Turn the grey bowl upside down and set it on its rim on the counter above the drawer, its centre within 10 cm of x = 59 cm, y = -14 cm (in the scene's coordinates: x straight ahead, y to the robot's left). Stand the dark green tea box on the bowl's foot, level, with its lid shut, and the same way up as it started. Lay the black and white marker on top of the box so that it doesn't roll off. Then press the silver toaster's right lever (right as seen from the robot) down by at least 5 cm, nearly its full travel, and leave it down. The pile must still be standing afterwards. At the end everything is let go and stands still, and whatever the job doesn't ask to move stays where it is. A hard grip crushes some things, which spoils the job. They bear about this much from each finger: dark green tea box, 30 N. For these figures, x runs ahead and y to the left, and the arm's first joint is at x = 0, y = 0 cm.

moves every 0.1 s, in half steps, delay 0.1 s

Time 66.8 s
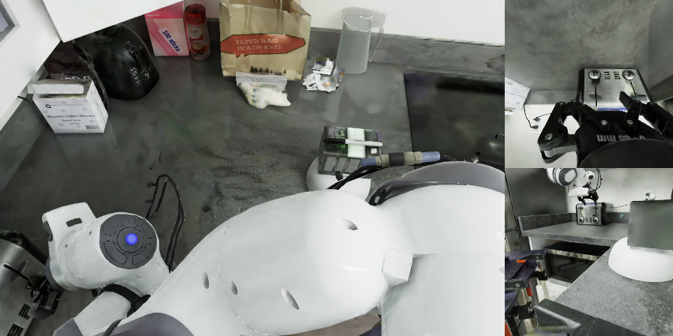C554 R408667308436576513480500402088e540566271

done
